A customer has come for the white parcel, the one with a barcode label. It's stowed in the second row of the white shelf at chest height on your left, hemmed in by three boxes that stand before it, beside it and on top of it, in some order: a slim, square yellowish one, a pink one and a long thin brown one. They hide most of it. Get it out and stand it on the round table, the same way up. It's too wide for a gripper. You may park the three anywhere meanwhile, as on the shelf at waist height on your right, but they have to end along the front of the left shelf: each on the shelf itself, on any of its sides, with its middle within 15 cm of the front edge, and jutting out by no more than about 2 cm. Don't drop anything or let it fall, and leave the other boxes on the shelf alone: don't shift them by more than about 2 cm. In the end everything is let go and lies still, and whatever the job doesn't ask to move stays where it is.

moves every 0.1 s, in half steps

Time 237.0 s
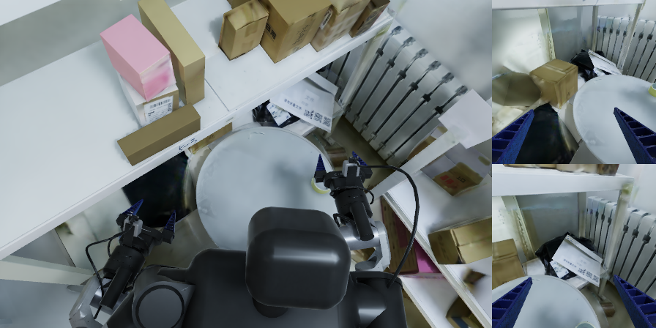C570 R576752355492527596600499509103e590745223 L440756313532528590594500467104e414692198

L508476493504508500500
L515452489506516500500
L521426485510522501500
L525410482514526501500
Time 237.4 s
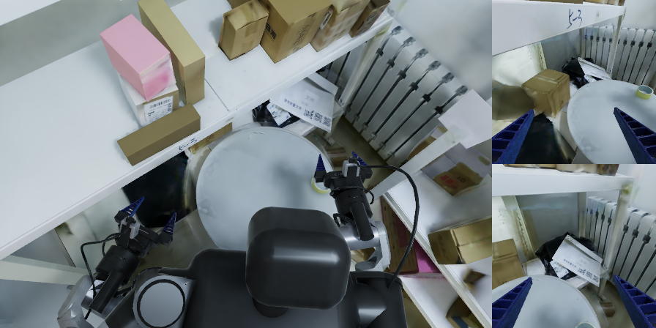C570 R576752355492527596600499509103e590745223 L443744311543523587589502455104e411683199

L525402486514526499500
L524398492514526499500
L522394499514522499500
L518394505514520497500
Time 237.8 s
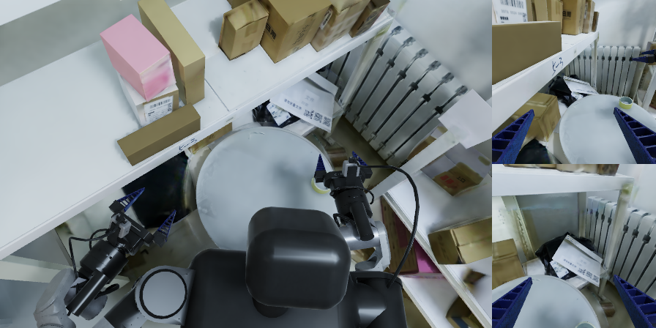C570 R576752355492527596600499509103e590745223 L448722310558513581581506441104e410670201

L517396515514516495500
L514396523516512495500
L510398531516508495500
L505400540514504495500
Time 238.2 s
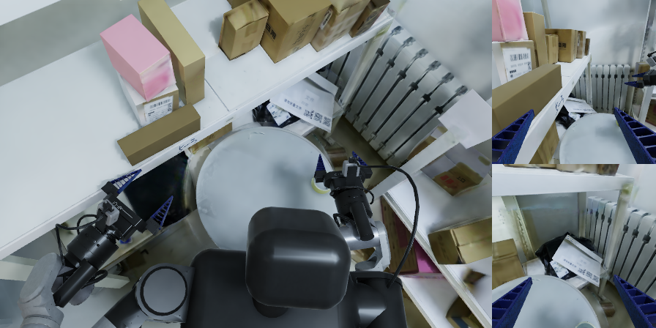C570 R576752355492527596600499509103e590745223 L449701316564502577577508437104e410666203

L501404550514498495500
L500408558514494495500
L496414564514492495500
L493418571512488497500
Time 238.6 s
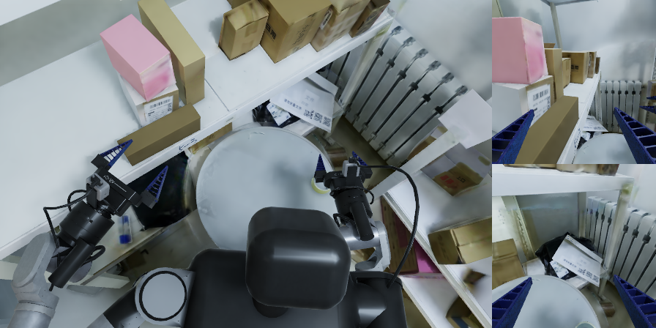C570 R576752355492527596600499509103e590745223 L448683329559493581581510442104e405669207

L491418573510484497500
L493418573510482497500
L497418572506480500500
L499418572502476502500
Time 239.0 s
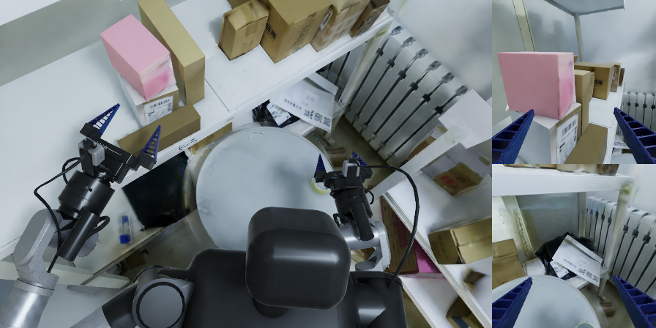C570 R576752355492527596600499509103e590745223 L445667345544489589590510457104e398673217

L502422566496472506500
L506428560490472507500
L511440545486472507500
L508450538484472507500
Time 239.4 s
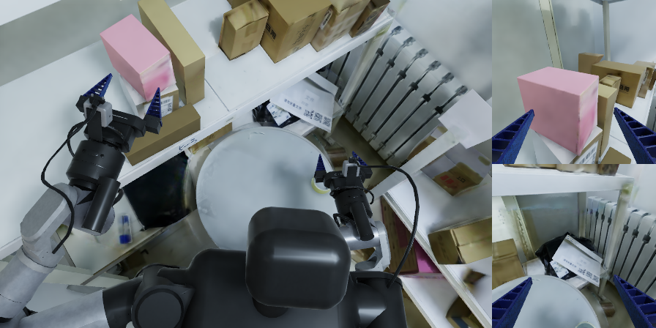C570 R576752355492527596600499509103e590745223 L445655357524500597597511476104e393667235

L510462529480474507500
L512468525480474505500
L511472519478474503500
L513478515478476501500
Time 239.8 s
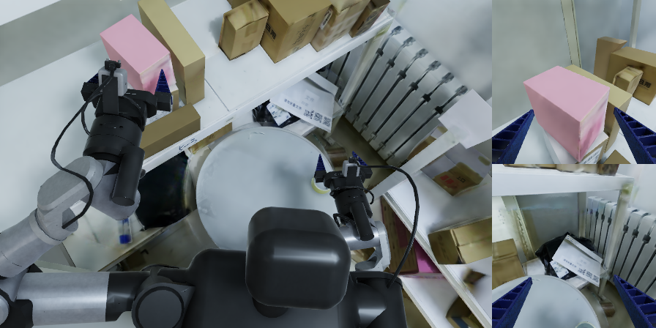C570 R576752355492527596600499509103e590745223 L447651362504518598599512494104e395656256

L513476513480474499500
L513480513480474497500
L515480513480474497500
L511482513482470495500e568440564
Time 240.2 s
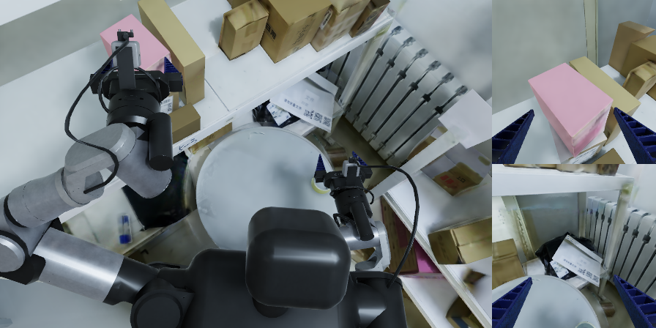C570 R576752355492527596600499509103e590745223 L449648365485533593599511512104e406648277

L513486511486468495500e571436543
L507486508490466497500
L506492504494482498500
L504496504496480498500
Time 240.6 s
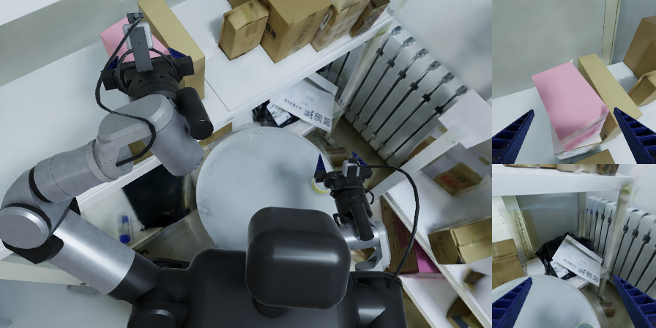C570 R576752355492527596600499509103e590745223 L450646366468540586595510531104e418638284

L504498504496472496500e557462512
L508500503498480498500e546464499
L500496500504478500500
L506502500504472500500
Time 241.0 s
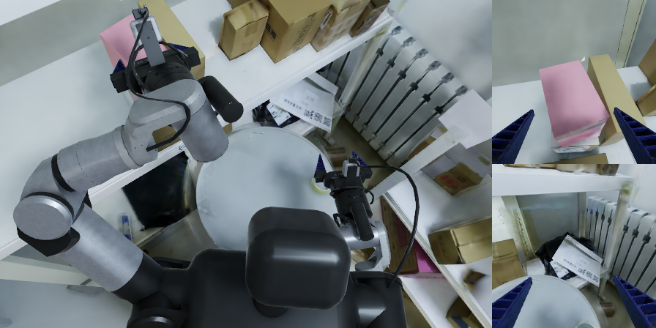C570 R576752355492527596600499509103e590745223 L452646367454540579588508547104e427633286

L506502502502482502500
L502502500504486502500e532476492
L500504498506482502500e537472488
L500498498504488504500
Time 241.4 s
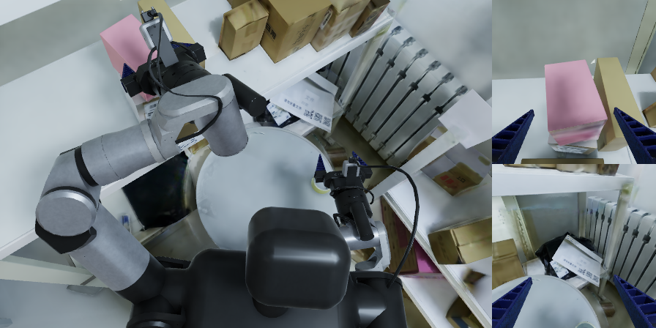C570 R576752355492527596600499509103e590745223 L452647367444538574582508557104e435629287

hold
hold
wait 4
L493512511
L485526521
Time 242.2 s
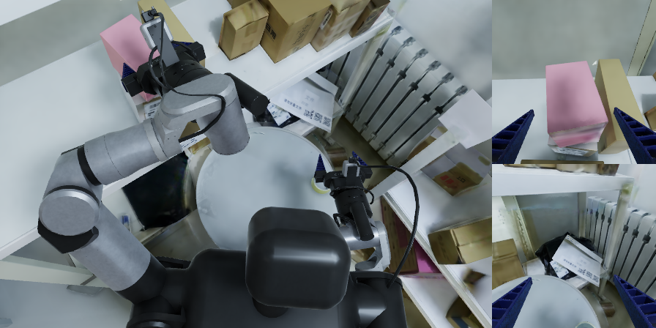C570 R576752355492527596600499509103e590745223 L451648368443537574581507558104e436629287

L482534525
L481530523e497494490
L481530523e499490484
L481524519
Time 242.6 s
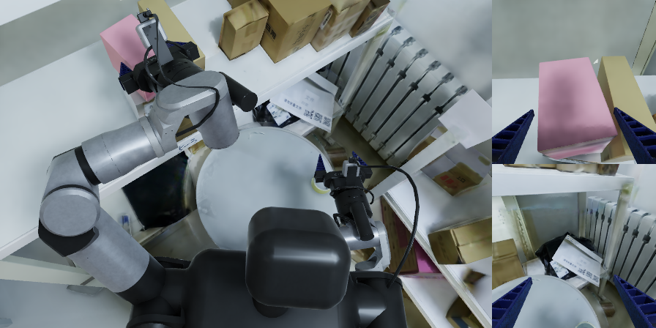C570 R576752355492527596600499509103e590745223 L448654373443537574581507559104e434629286

L485524517
L487522515
L489520511e502496494
L491516509e503492490
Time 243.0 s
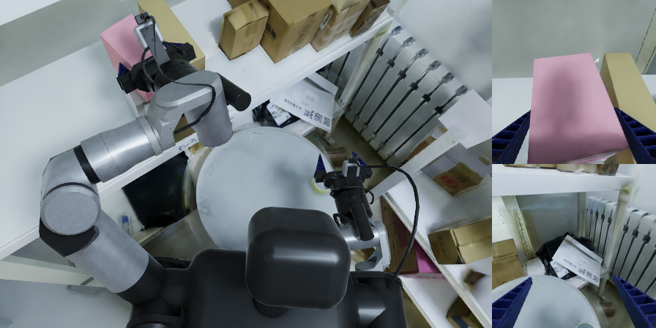C570 R576752355492527596600499509103e590745223 L445658376443537573581507559104e434629286

L494508506
L496508506
L497508508
L497510508
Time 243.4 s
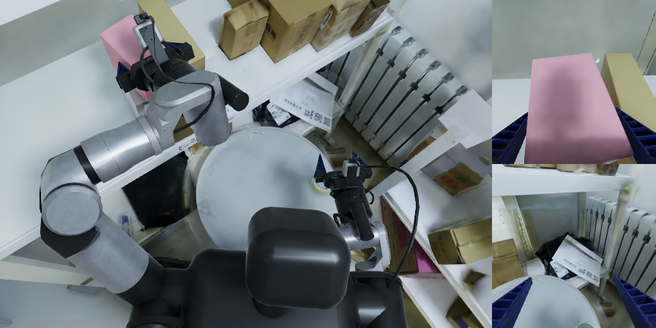C570 R576752355492527596600499509103e590745223 L444659377443537574581508558104e434629286

L494512506e506494496
L496508504e505492492
L498502502
hold
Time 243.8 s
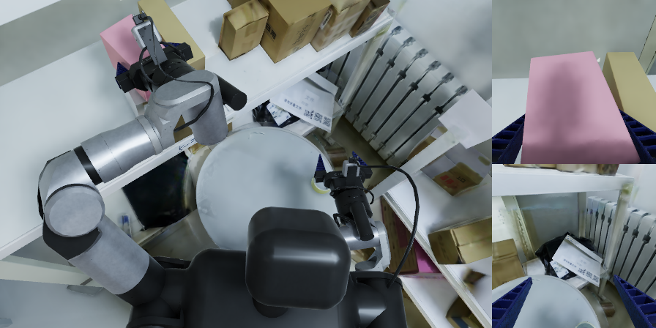C570 R576752355492527596600499509103e590745223 L444661378443537573581508559104e435628285

hold
hold
L502500500500500500460
L500500500500500500460
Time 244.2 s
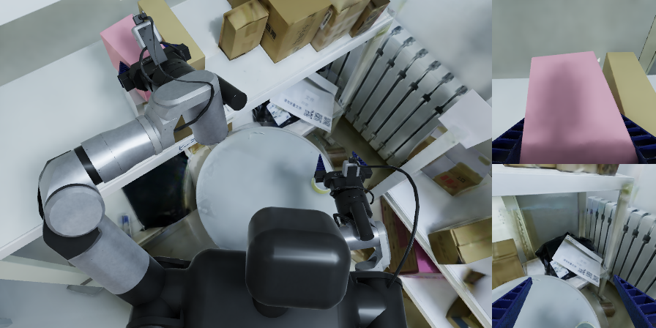C570 R576752355492527596600499509103e590745223 L444660378443537573581508559091e435628285

L500500500500500500460
L500498500500500500460
L498488496500500500460
L496476494500500500460
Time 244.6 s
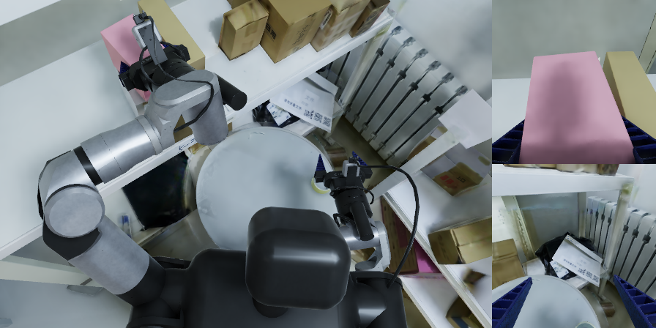C570 R576752355492527596600499509103e590745223 L443660377443538573581509558087e435628284

L493460490502500498460
L493450486e502484474
L495466492e505486480
L496484498
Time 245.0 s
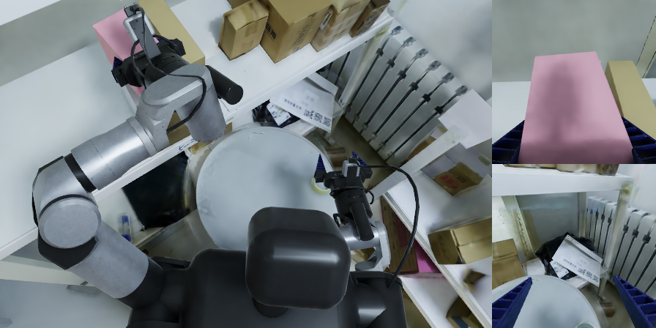C570 R576752355492527596600499509103e590745223 L442654375444538573581507558086e434626281

L498496500
L500494500
L500494500
L500494500
hold
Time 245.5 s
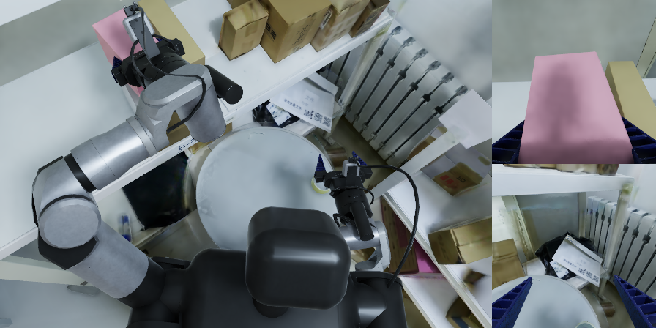C570 R576752355492527596600499509103e590745223 L442653375444538574581507558086e433626280

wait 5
L477494483500512502490
L454490469500526504490
L456494471500524502490
L460500471500522502490
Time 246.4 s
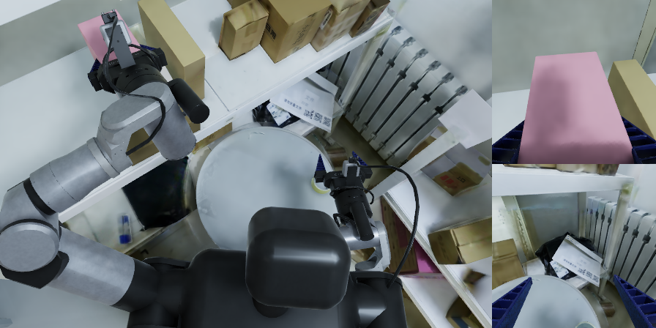C570 R576752355492527596600499509103e590745223 L434651370454536581588509546086e418632273

L452498465500526502490
L452500467500524500490
L454504469502520500490
L450510467502516500490
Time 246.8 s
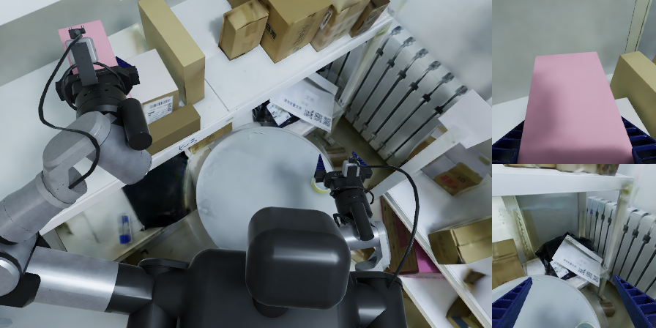C570 R576752355492527596600499509103e590745223 L423652364467536587594511532086e401648265

L448512467502514498490
L452520469502508498490
L450530469
L454534473500498500490
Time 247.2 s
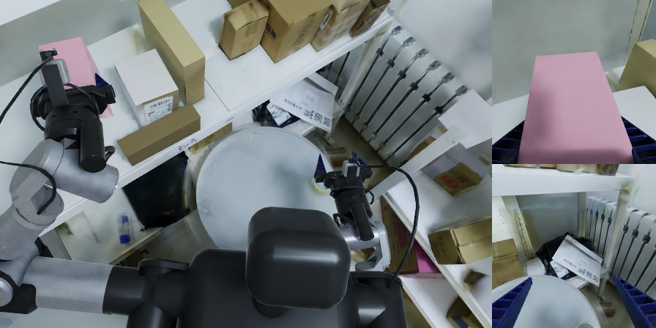C570 R576752355492527596600499509103e590745223 L411657357470536589595510528086e393666262

L454530469
L453530463
L455532463500500498490
L457528461
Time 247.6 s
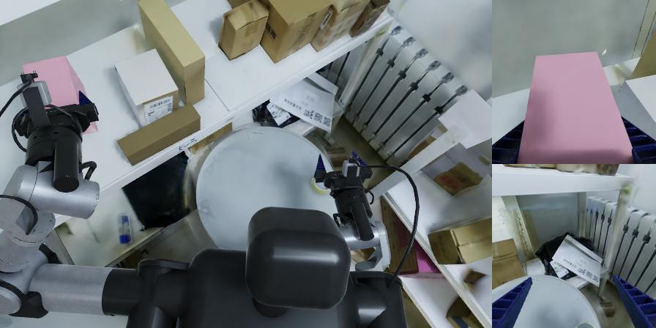C570 R576752355492527596600499509103e590745223 L401663350470536588595510529085e390681258

L455526457498502498490e495552460
L455524457e499544454
L453520455500502500490
L455522453498504500490
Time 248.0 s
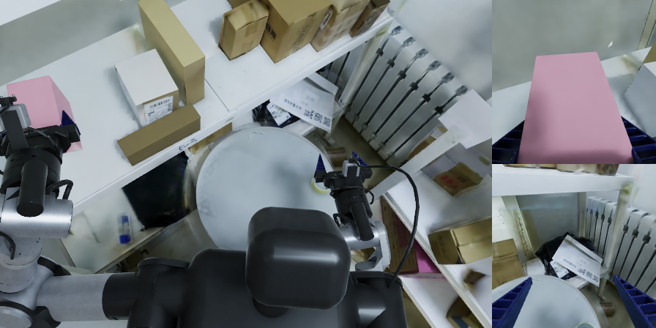C570 R576752355492527596600499509103e590745223 L392668341472537588596511526085e390692250

L457520455
L455518453500504498490e508530443
L455520451498506498490e510524433
L451518449
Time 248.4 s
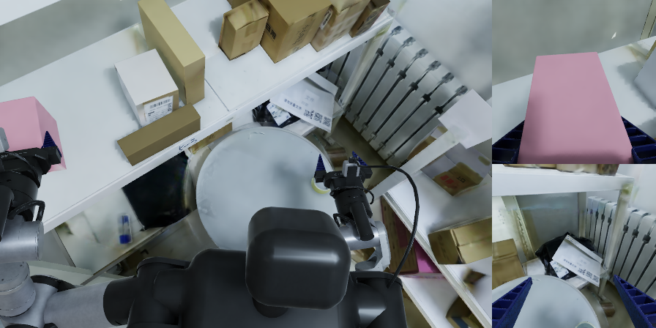C570 R576752355492527596600499509103e590745223 L382672331475539588597511523085e392699241

L457518453500504498490
L457522451500506498490e517522449
L468518464e513508447
L466522464498500498490
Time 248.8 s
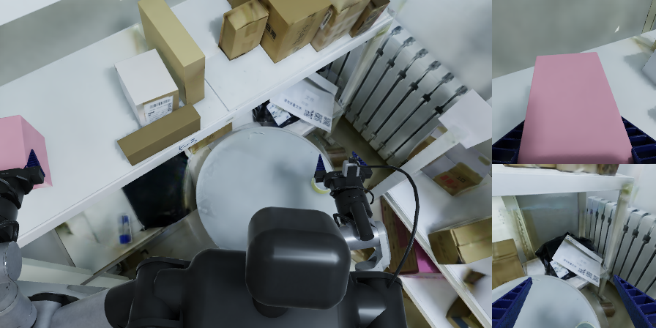C570 R576752355492527596600499509103e590745223 L375677322478540589597511520085e395703232

L466526464498504500490
L466526464
L481516479500502498490e512502467
L487516485e512498465
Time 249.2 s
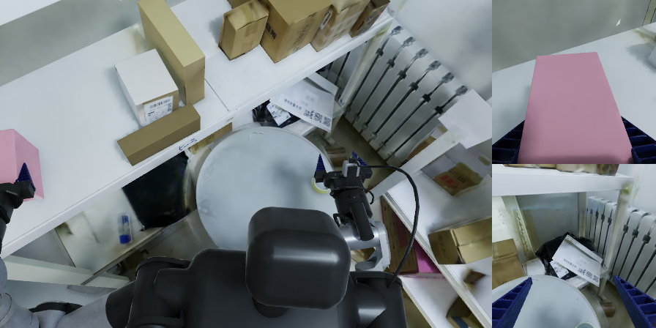C570 R576752355492527596600499509103e590745223 L369681317480541589598511517085e397706228

L483518483
L489514487
L493512492500502500490
L496512496
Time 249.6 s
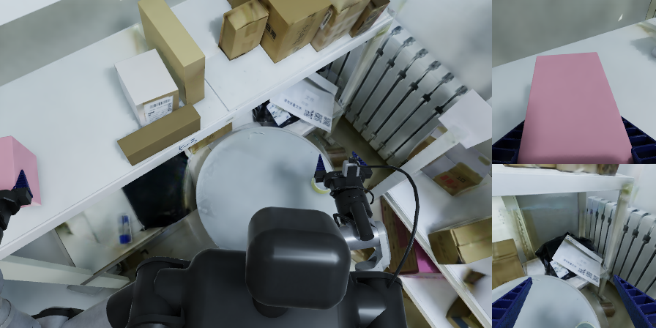C570 R576752355492527596600499509103e590745223 L367685314480541589598511517085e399708225

L496512496
L498510498e507502484
L498508498e507500484
L500512498
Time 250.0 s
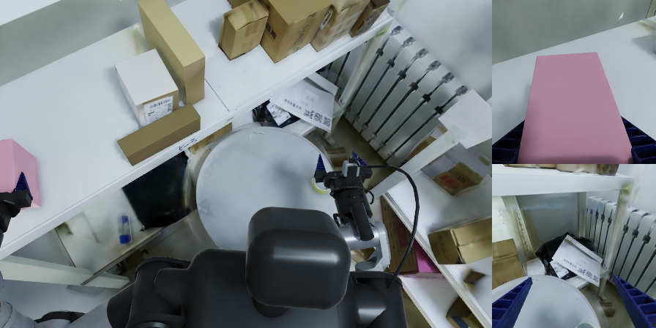C570 R576752355492527596600499509103e590745223 L366687314480541589598511517085e400709223

L500510498
L500508498
hold
hold
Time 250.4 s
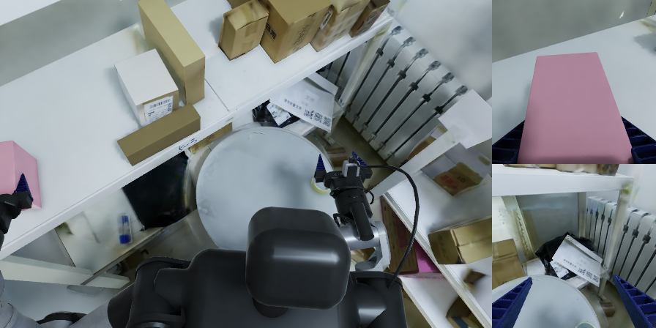C570 R576752355492527596600499509103e590745223 L365688313480541589598511517085e401710223

hold
hold
R496496502500498500500 L502502502500502500519
R490492505502496500500 L502500500500502500519
R481482509504492500500 L504478494500500498515
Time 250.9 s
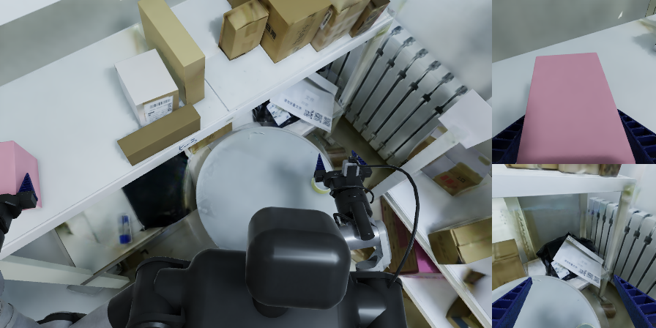C570 R574751355490526596599499511103e591745224 L366688313481541589598510516102e401709223

R475478512506490502500 L505458488
R467470516506486502500 L509446483
R461468519506484502500 L511444483
R455462523508480501500 L526462494494506500500e491452487
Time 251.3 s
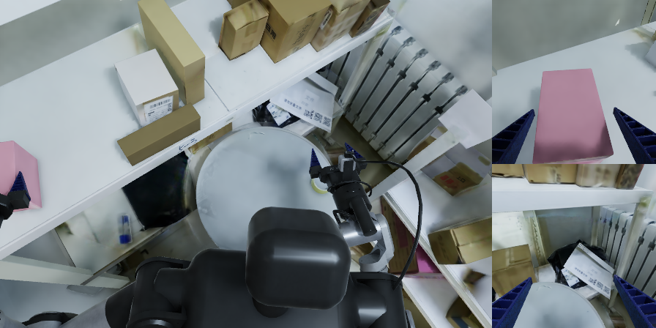C570 R567745358480521596598500521103e596744229 L369677311482542589598510515102e398702223

R447458523508478501500 L538482505490512501500e493454486
R451458523508478501500 L539492509490512501500
R449458521508478501500 L541496513490512501500
R449458521508478501500 L543500515490512501500
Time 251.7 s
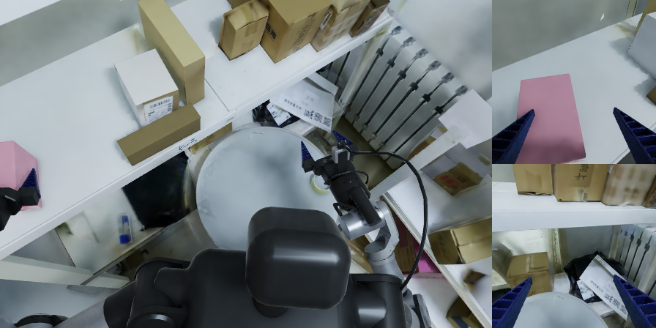C570 R556736363464516592593500536103e605740239 L377676313490547587599511506102e396695222

R449458519506478502500 L541502515490512501500e496470496
R451458519506478502500 L541506515490514501500e498468496
R447456519506476502500 L543508517488514503500
R453460517504478502500 L541508517488512503500
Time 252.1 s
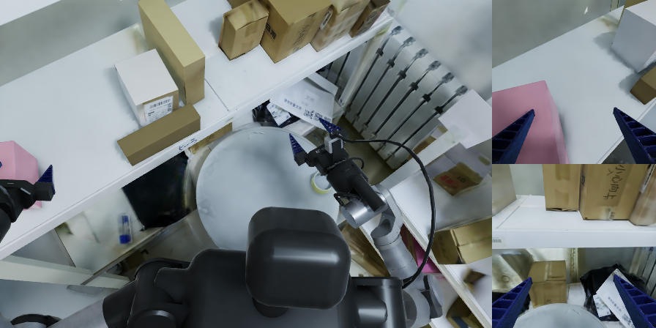C570 R546727366449511585586500552103e612735250 L386676317497553585599511496102e395689223

R453460515504478500500 L541514515488516501500
R447458514504476500500 L543518515488518501500
R453460513504478500500 L537518514488516503500
R453462511502478500500 L537522514488520503500
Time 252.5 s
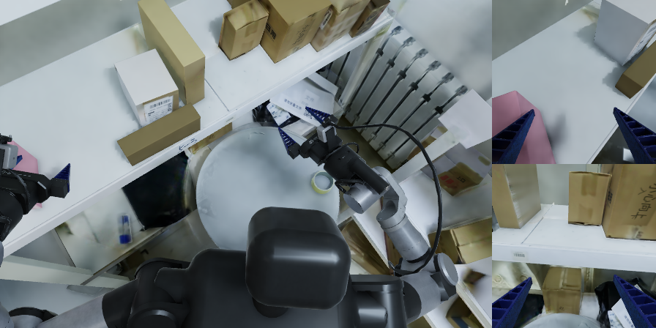C570 R535719369435509575576499565103e617726262 L394680320507560580598512483102e394686226

R449460509500476498500 L539530515486524503500e497476508
R454462507500480498500 L533526514488520503500e496478506
R454462503498478496500 L529530512488520503500
R448460499498474494500e506432560 L531534512486524503500
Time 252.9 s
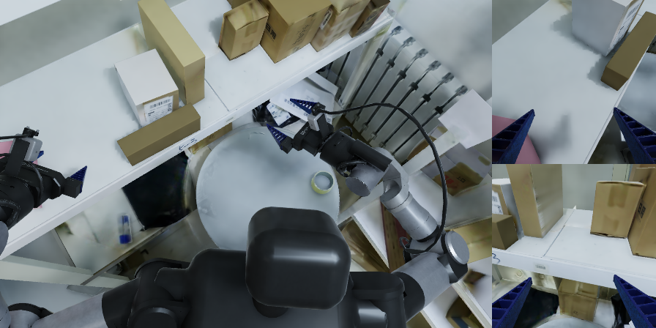C570 R524711369423511563563499578103e620715274 L402686323518567572593512466102e393683229

R460464503500480494500 L525530510488520503500
R458468503498488494500 L523528509490520503500
R450462499496488494500 L522532507490522505500
R446454498498488496500 L520534507490522505500e499484508
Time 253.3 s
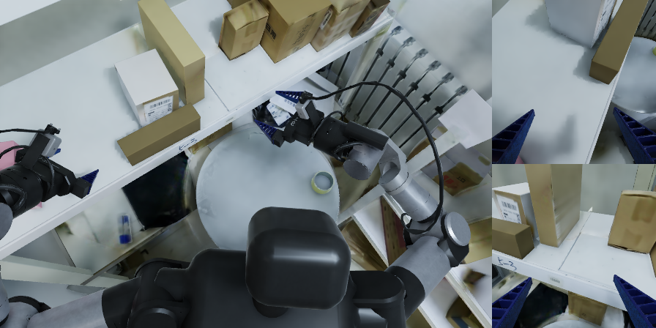C570 R515703369417515554554499584103e617707284 L407692325526572564586512451102e392680232

R448454501496494496500 L520534507490522503500e499482510
R446454504 L518536507490522503500
R450458501498500496500 L516530507492520505500
R450460503496504496500 L519524509494518504500
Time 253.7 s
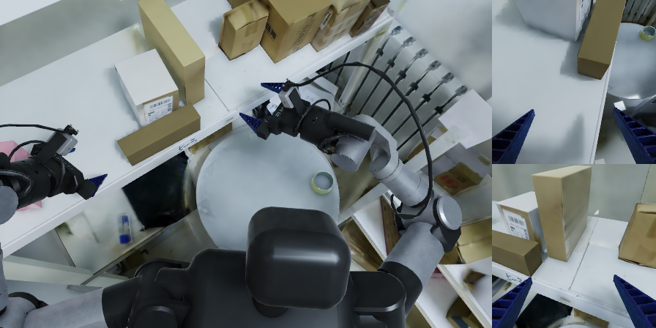C570 R504694370417519553554501584103e610701293 L410699326533577555578511438102e391678235

R448454505498508498500 L523520511494520502500
R452458503498508498500 L521518509494518502500
R450458501498510498500 L521510509496516502500
R448452505496514500500 L525504510496518500500
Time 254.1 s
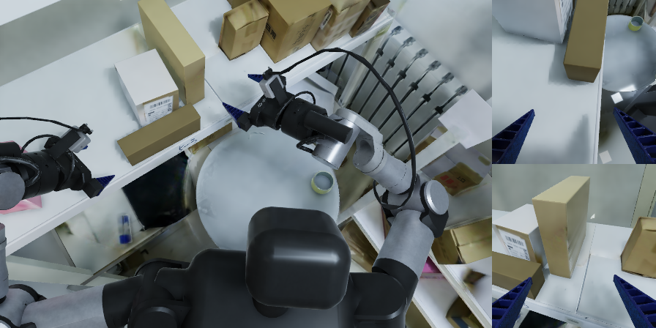C570 R495685371422522559561503579103e601696301 L415702328539579547568510428102e391675239

R448452503496514500500 L523504513496516500500
R448454507498516498500 L519498511498512500500
R450456507498518500500 L519492509500510500500
R456460505496516500500 L517492509500508500500
